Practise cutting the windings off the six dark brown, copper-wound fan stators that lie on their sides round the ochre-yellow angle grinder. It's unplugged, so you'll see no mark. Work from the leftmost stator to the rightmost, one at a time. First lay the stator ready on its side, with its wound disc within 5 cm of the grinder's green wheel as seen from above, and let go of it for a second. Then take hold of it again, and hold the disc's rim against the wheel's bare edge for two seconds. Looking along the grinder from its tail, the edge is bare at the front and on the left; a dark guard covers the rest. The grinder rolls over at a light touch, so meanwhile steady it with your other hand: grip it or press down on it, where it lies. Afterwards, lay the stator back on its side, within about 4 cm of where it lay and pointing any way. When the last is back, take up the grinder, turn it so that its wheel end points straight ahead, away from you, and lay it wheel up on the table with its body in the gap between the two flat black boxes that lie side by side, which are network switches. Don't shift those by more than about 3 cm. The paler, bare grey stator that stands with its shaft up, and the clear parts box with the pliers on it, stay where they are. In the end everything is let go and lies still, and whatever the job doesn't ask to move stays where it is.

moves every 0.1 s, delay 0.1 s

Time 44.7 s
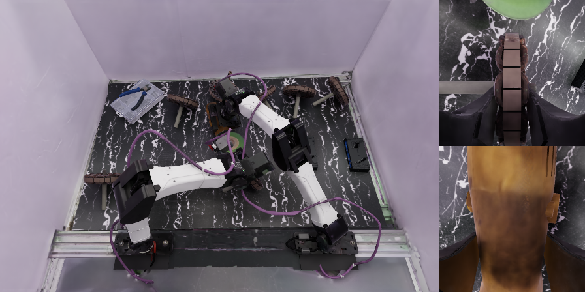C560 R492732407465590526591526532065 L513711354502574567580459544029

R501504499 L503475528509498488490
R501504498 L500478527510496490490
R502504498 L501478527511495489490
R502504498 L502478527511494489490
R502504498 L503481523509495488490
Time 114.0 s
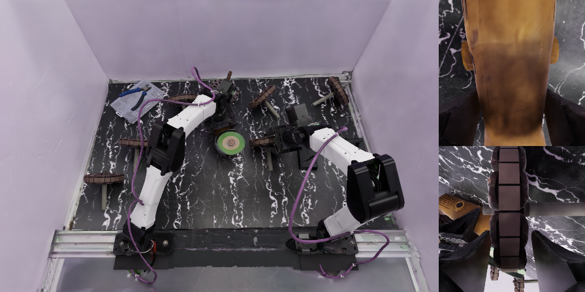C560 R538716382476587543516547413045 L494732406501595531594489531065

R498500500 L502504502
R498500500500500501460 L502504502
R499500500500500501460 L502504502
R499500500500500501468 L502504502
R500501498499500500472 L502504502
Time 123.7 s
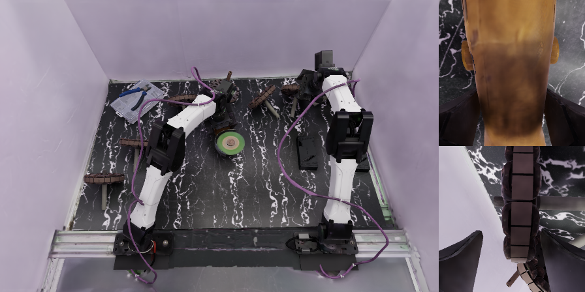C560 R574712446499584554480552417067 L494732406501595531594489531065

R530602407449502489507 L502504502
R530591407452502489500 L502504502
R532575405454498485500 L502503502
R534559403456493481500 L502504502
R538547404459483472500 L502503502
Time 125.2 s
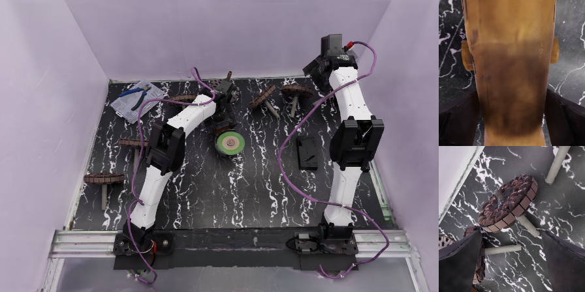C560 R584691435523575563567535434068 L494732406501595531594489531065

R554574455463466453500 L502504502
R555574460464467454500 L502504502
R556573464466467455500 L502503502
R558572467467468456500 L502503502
R560573469467468458500 L502504501
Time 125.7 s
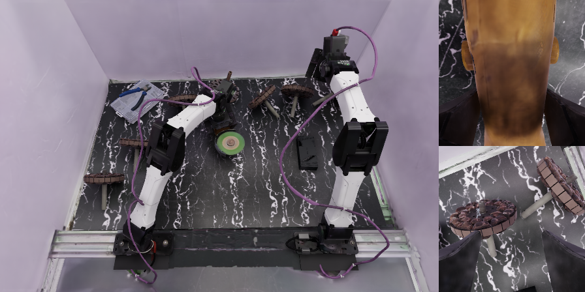C560 R590686438524561575595500469068 L494732406501595531594489531065

R560574473468469460500 L502504501
R558578476468469462500 L502503502
R552583475467474467500 L502503502
R547587474466478471500 L502504502
R541593472465485477500 L502503502
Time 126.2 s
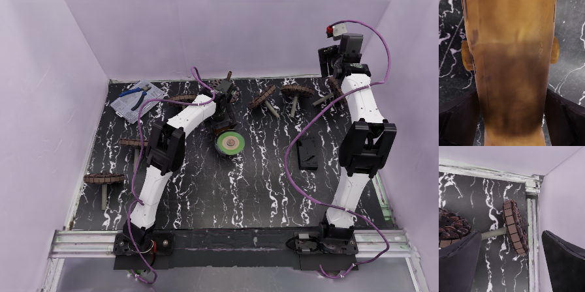C560 R602679444517548586593463502068 L494732406501595531594489531065

R536597472465490481500 L502504502
R532600470465496486500 L502504501
R530604469465501490500 L502504501
R530610467464504492500 L502504502
R530612466464506494500 L502504502
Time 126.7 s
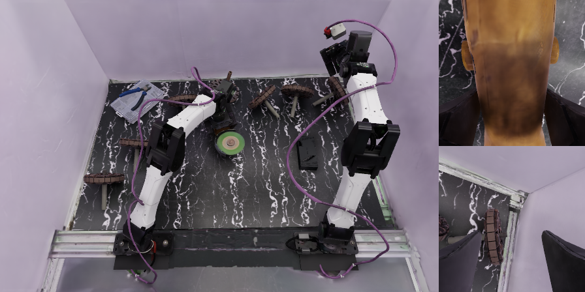C560 R604674446510544589585449515068 L494732406501595531594489531065

R531612465464507494500 L502503502
R531612465463508494500 L502503502
R529612465464508495500 L502504502
R521607466465507497500 L502503502
R510592466469505499500 L502503501
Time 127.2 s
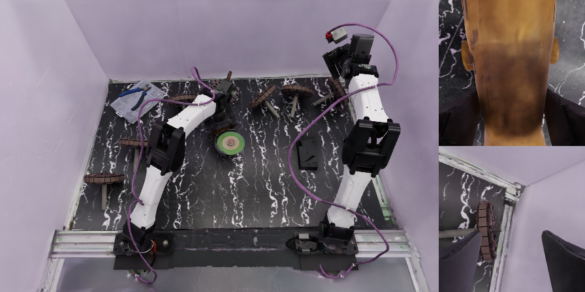C560 R610682445514549586582446518068 L494732406501595531594489531065

R503565469475503500500 L502504501
R499537474483502501500 L502504501
R497517482490501501500 L502504502
R496508488494501502500 L502503502
R496505492496500502500 L502504502
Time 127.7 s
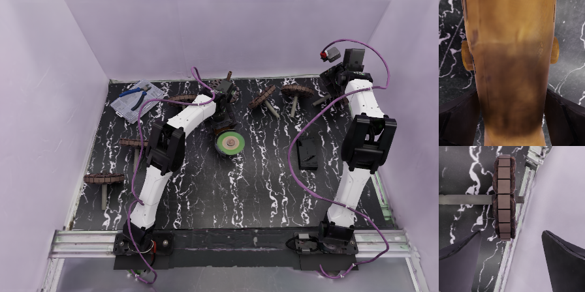C560 R613701438518567572582450526068 L494732406501595531594489531065

R496500495 L502503502
R497497499 L502503502
R497495501 L502504501
R498494502 L502503502
R498494502 L502504501
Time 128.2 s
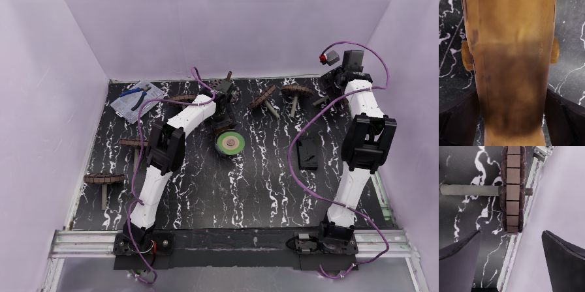C560 R613703436517570569583451528068 L494732406501595531594489531065

R499494501 L502503502
R499494501 L502504501
R500494501 L502504501
R499494501 L502504502
R499494501 L502503502
R499494501 L502503502
R500494501 L502503502
R500496501 L502503502
R500498502 L502504502
L502503502
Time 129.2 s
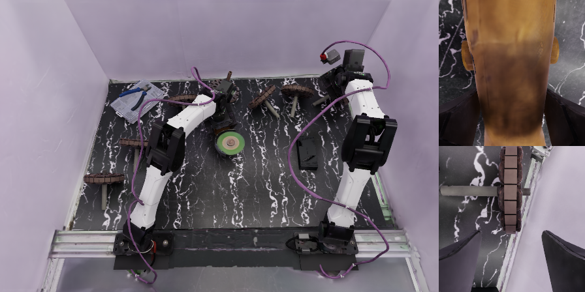C560 R612702436518569570583451527068 L494732406501595531594489531065

L502503502
L502503502
R500506509 L502504501
R500511517 L502503502
R501519528501501500500 L502504502
R503528539 L502504502
R504539539 L502503501
R504545534496501500500 L502504501
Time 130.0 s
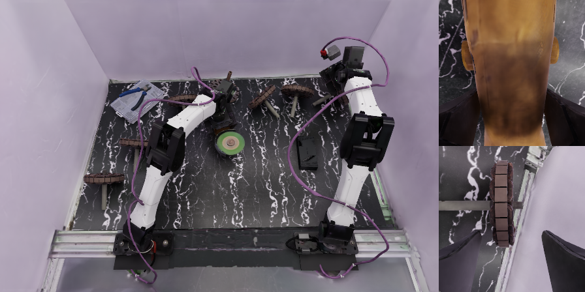C560 R613702443518566573583450525068 L494732406501595531594489531065

R503538525496501500500 L502503502
R503527519 L502504502
R501520510 L502504502
R500517504497501499500 L502504502
R499518501496500500500 L502503502
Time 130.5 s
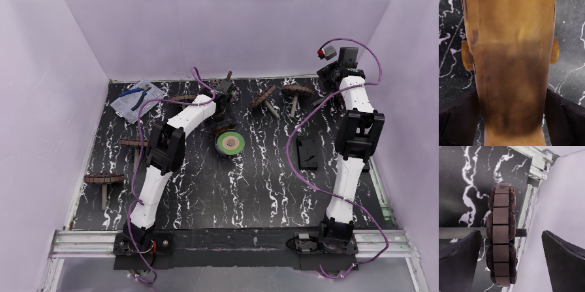C560 R615709452518566573583450525068 L494732406501595531594489531065

R499519500496500500500 L502504501
R499519500496500500500 L502503501
R499519500496501500500 L502503502
R499519500496501500500 L502504502
R499517500496500500500 L502503502
R500509500 L502503501
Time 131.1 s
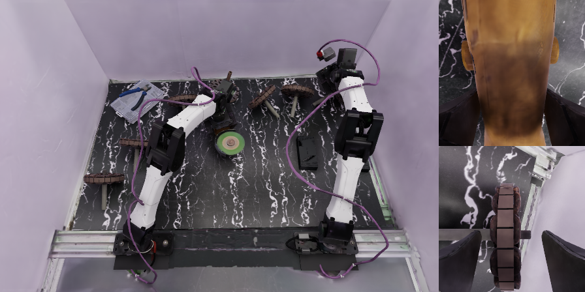C560 R614713452517568571583451526068 L494732406501595531594489531065

R501498500 L502504501
R502491501 L502504501
R502491501 L502503502
R501495500 L502504502
R501497499 L502504502
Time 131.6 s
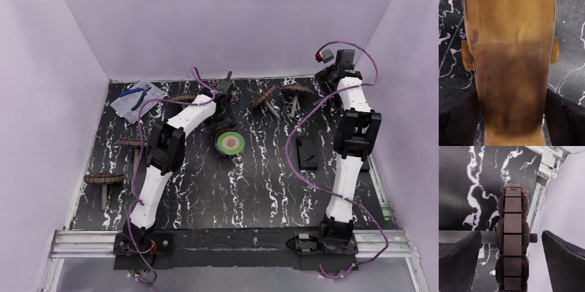C560 R614715452517569570584452527068 L494732406501595531594489531065

R501497499 L502504502
R500496499 L502503502
R500496500 L502503502
R501497500 L502503502
R500497500 L502503502
R500496500 L502503501
R500496500 L502504501
R500496500 L502504501
R500497500 L502504502
R500497500 L502504502
R500497500 L502504502
R500497500501500500460 L502504502
R500497500501500500460 L502503502
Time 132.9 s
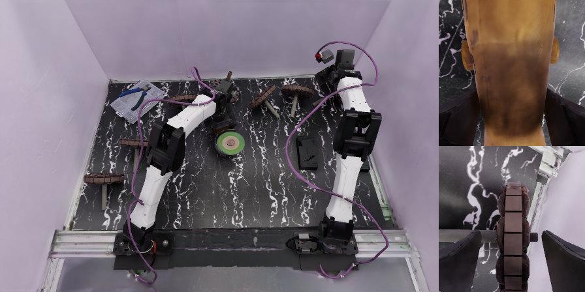C560 R614715452518569570584452527063 L494732406501595531594489531065

R500497500501500500460 L502504501
R500497500500500500470 L502504501
R499498500500500500472 L502504502
R499498500500500500472 L502504502
R499498500500500500472 L502503502
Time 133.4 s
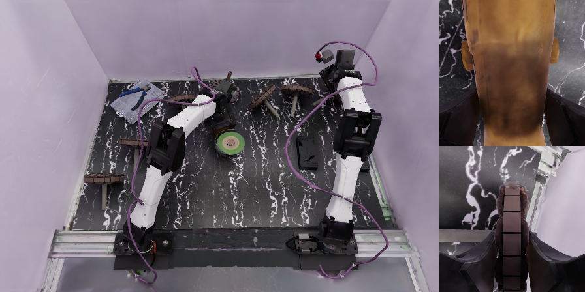C560 R614715452518569570583451526029 L494732406501595531594489531065

R504468509510500497490 L502504502
R508438518519500494490 L502503502
R511402524529501491490 L502504502
R514367529540501488490 L502503501
R517333529546500485490 L502504502
R521299528553498483490 L502504502
R516285518555488480490 L502504502
R515286518555488480490 L502503501
R516291519555491479490 L502504501
R516295518555496479490 L502504502
R512285509556488477490 L502503502
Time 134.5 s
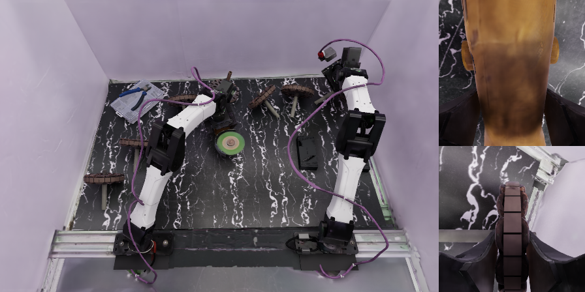C560 R615711452511568572582452533029 L494732406501595531594489531065

R510291509555488478490 L502504502
R501290491555480476490 L502503501
R503294496556485476490 L502503501
R494293483557479474490 L502504502
R482301477556474474490 L502503502
